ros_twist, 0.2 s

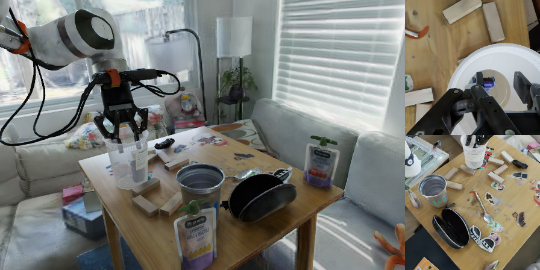R 430 124 112, -11 -42 -90, -97 24 1, 42. Camera 128 -458 398, 64 66 -38, 71 -70 -3

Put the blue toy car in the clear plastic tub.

twist: {linear: {x: -0.004, y: 0.000, z: 0.000}, angular: {x: 0.00, y: 0.00, z: 0.00}}
gripper: {position: 0.048}
